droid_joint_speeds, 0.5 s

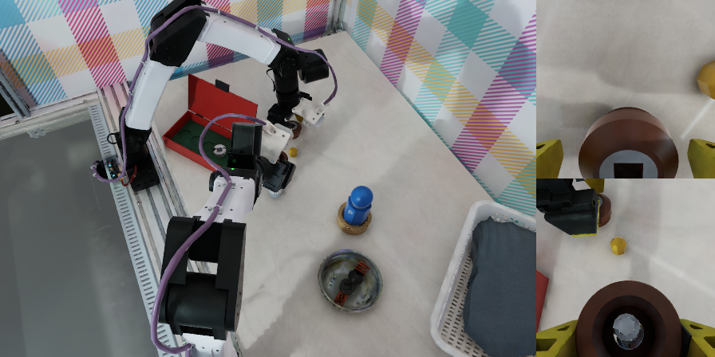R joints 59 101 63 -5 17 17, 286 70 119, 61 44 -66, 58 -82 -1, 52. L joints -10 119 87 -50 7 49, 408 216 30, 9 -14 -99, -85 -52 0, 74. Camera 46 -413 865, 23 50 -83, 91 -42 0

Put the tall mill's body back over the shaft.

[-0.01, 0.00, 0.01, -0.02, 0.00, 0.00, 0.52, 0.00, 0.00, 0.00, 0.00, 0.00, 0.00, 0.20]
